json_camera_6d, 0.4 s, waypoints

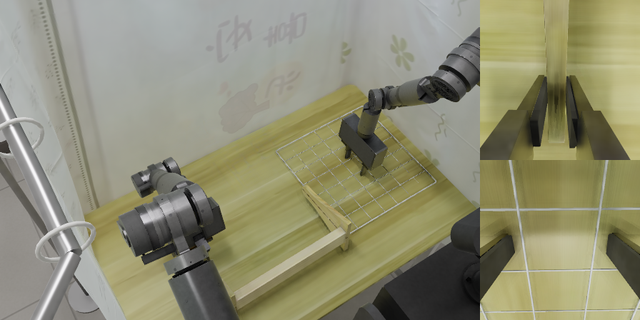R 356 11 1625, 1 56 83, 52 70 -48, 67. L -96 256 1379, 19 78 59, -85 43 -30, 12. Camera 1364, 0 -56 -83
{"right": {"position": [0.356, 0.011, 1.625], "rotation": [0.851, -0.437, 0.290, 0.525, 0.700, -0.484], "gripper": 0.067}, "left": {"position": [-0.096, 0.256, 1.379], "rotation": [0.491, 0.441, -0.751, -0.849, 0.435, -0.300], "gripper": 0.012}}

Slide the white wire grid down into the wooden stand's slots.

{"right": {"position": [0.356, 0.011, 1.625], "rotation": [0.851, -0.437, 0.290, 0.525, 0.700, -0.484], "gripper": 0.012}, "left": {"position": [-0.072, 0.165, 1.349], "rotation": [0.525, 0.728, -0.441, -0.851, 0.434, -0.297], "gripper": 0.000}}
